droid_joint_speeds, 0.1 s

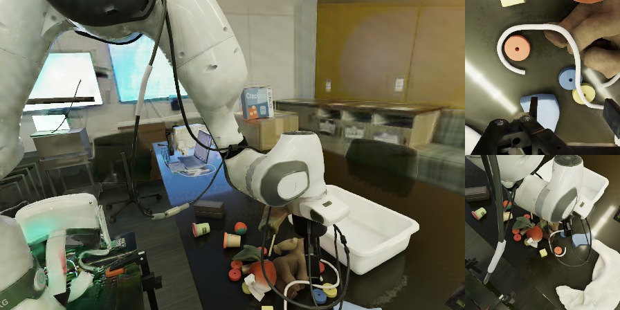R joints -9 36 1 -119 -15 160 46, 598 -87 104, 9 -9 -99, 65 76 -1, 72. Camera 261 -432 555, 36 88 -30, 92 -40 -7

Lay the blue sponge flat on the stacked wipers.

[-0.15, 0.07, 0.02, 0.12, 0.02, -0.04, -0.16, 0.18]
